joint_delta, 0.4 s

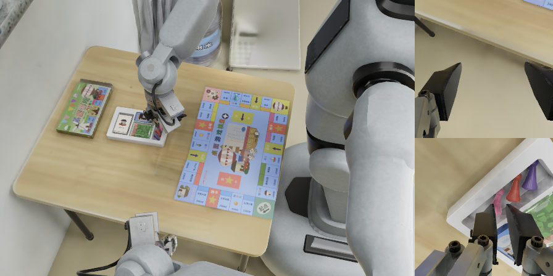R joints 17 79 -82 74 -7 -21 -67, 497 -12 26, 13 -11 -98, 67 74 1, 13. L joints -32 -3 86 -98 -37 10 54, 391 370 143, 17 -47 -87, -94 -34 0, 62. Camera 198 638 1101, 11 -50 -86, -98 -21 -1

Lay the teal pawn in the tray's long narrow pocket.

R519466518535524503484501 L500500500500500500500499
